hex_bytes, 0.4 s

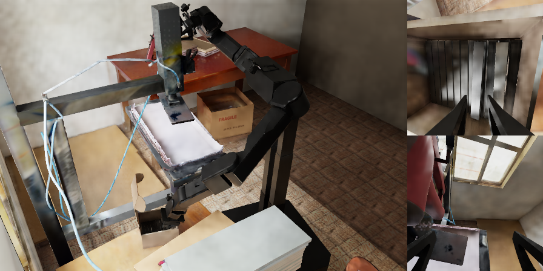R -137 566 1670, -87 39 -32, -43 -26 86, 99. L -167 1266 1134, -37 92 12, 91 33 25, 26. Camera 1330, 0 56 83, 100 0 0

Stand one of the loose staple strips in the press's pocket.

8008008008008008000297FB8037FD800800800BCC
